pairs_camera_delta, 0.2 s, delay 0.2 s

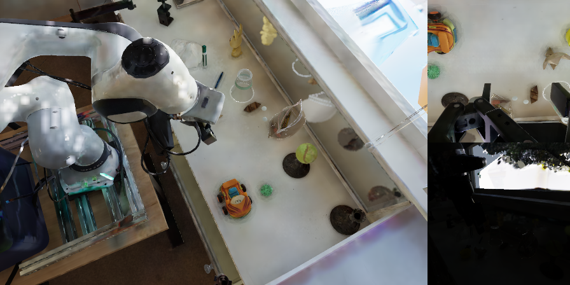R -22 -45 717, 23 24 94, -43 -84 32, 72. Camera 877, 0 -40 -91

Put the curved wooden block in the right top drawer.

position x=-10 y=-59 z=+6 rotation rx=-1.8 ry=-1.5 rz=+1.0 grip=+11
